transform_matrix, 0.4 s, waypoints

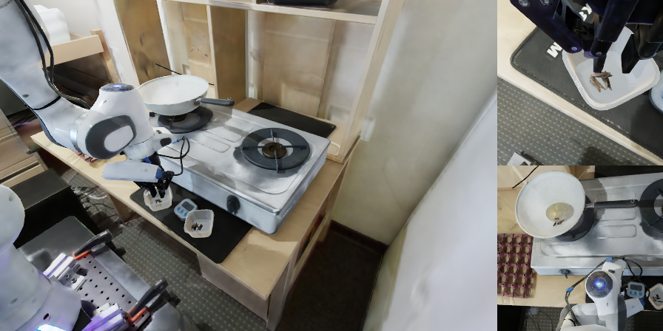R 368 77 50, 1 -2 -100, 48 -88 2, 23. Camera 101 -466 624, 61 44 -65, 58 -81 -1
matrix: 0.877 0.480 0.006 0.368 0.480 -0.877 -0.016 0.077 -0.002 0.017 -1.000 0.050; gripper: 0.023

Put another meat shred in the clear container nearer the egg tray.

matrix: 0.910 0.415 -0.004 0.396 0.415 -0.910 0.000 0.103 -0.004 -0.002 -1.000 0.153
